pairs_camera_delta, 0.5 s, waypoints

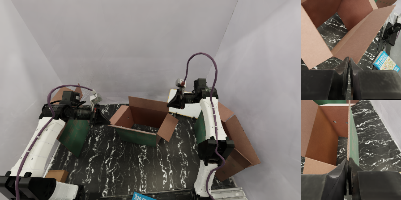R 107 24 717, -95 5 31, 21 -64 74, 2. L -219 113 642, 87 13 48, 41 38 -83, 0. Camera 867, 1 -71 -71

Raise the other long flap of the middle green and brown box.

R: position x=-5 y=+24 z=+4 rotation rx=-10.2 ry=-1.3 rz=+1.1 grip=-2 | L: position x=+0 y=+0 z=+0
